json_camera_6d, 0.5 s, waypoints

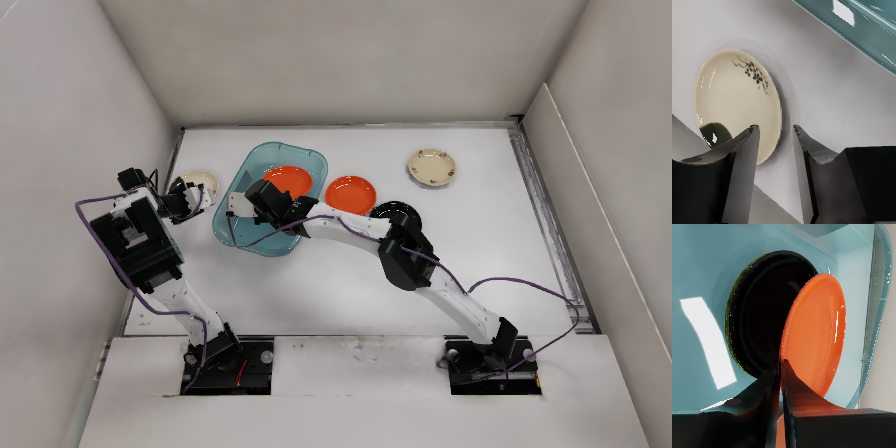R -160 -61 996, -41 -24 88, 6 -97 -23, 4. L -396 -53 1018, 44 -17 88, 35 94 1, 28. Camera 906, -1 -51 -86
{"right": {"position": [-0.160, -0.061, 0.996], "rotation": [-0.908, 0.038, -0.418, 0.065, -0.971, -0.229], "gripper": 0.004}, "left": {"position": [-0.396, -0.053, 1.018], "rotation": [0.829, -0.305, -0.468, 0.348, 0.937, 0.006], "gripper": 0.028}}

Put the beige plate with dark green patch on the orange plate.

{"right": {"position": [-0.176, -0.066, 0.978], "rotation": [-0.878, 0.052, -0.475, 0.081, -0.964, -0.255], "gripper": 0.000}, "left": {"position": [-0.396, -0.053, 1.018], "rotation": [0.829, -0.305, -0.468, 0.348, 0.937, 0.005], "gripper": 0.028}}
